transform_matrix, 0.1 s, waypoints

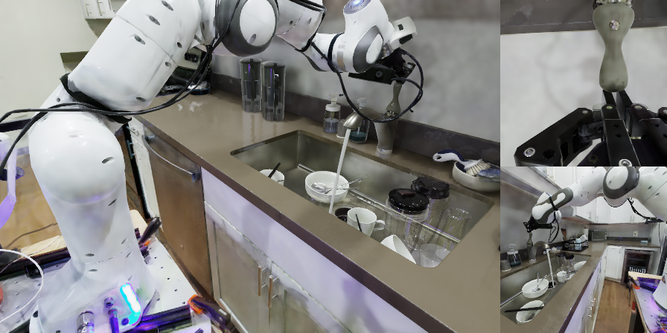R 932 -29 259, 78 -5 -62, 6 100 1, 9. Camera -28 -492 450, 53 71 -47, 79 -61 -2
matrix: -0.623 0.063 0.780 0.932 0.044 0.998 -0.046 -0.029 -0.781 0.005 -0.625 0.259; gripper: 0.009

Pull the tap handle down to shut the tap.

matrix: -0.617 0.042 0.786 0.941 0.022 0.999 -0.036 -0.032 -0.787 -0.005 -0.617 0.248; gripper: 0.010
